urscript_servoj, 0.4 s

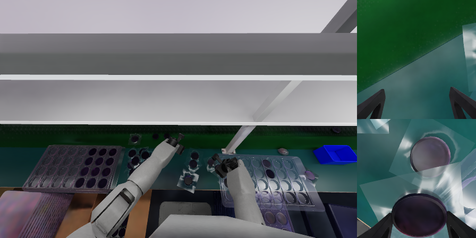R joints 14 1 -5 87 64 -36 62, 376 -222 76, 11 14 -98, 68 -73 -2, 63. L joints 13 17 -40 -68 22 54 0, 524 85 74, 23 -12 -97, -49 -87 -1, 76. Torso joints -30. Base. Camera 164 59 1012, 56 2 -83, 2 -100 -1
servoj([0.2417, 0.0167, -0.0874, 1.5189, 1.1106, -0.6229, 1.0792]) # right
rq_move(78) # right
servoj([0.2322, 0.2924, -0.7020, -1.1787, 0.3907, 0.9413, -0.0045]) # left
rq_move(39) # left
set_torso([-0.030])
set_base([0.000, 0.000, 0.0000])

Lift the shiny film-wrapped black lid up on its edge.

servoj([0.2478, -0.0320, -0.1470, 1.4965, 0.9718, -0.4712, 1.0412]) # right
rq_move(114) # right
servoj([0.3358, 0.4305, -0.9958, -1.2600, 0.7169, 0.9457, -0.1936]) # left
rq_move(38) # left
set_base([0.000, 0.000, -0.0004])
